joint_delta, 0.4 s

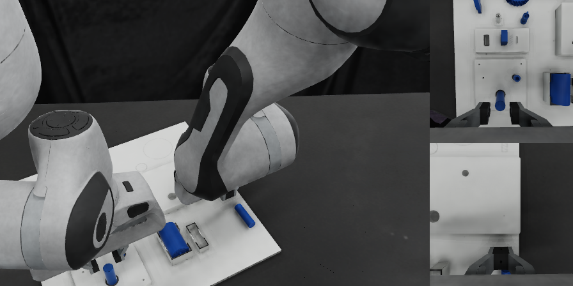R joints 32 26 -4 -139 6 164 44, 429 -31 30, 0 0 -100, 40 -92 0, 0. L joints -17 -2 1 -175 -7 172 14, 278 178 74, -2 -1 -100, 38 -92 0, 26. Camera -123 48 706, 71 -7 -70, -10 -99 0

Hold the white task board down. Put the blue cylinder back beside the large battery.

R497519504506501513504500 L511528499496570544436502
